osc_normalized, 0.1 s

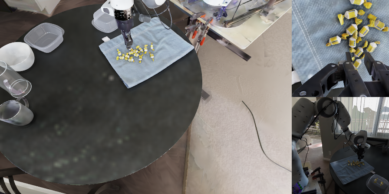R 640 -46 81, 0 0 -100, 38 92 0, 28. Camera 973 466 695, -30 -34 -89, -75 66 0

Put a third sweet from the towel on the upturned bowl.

[-0.009, 0.002, -0.047, 0.000, -0.001, -0.018, 0.47]
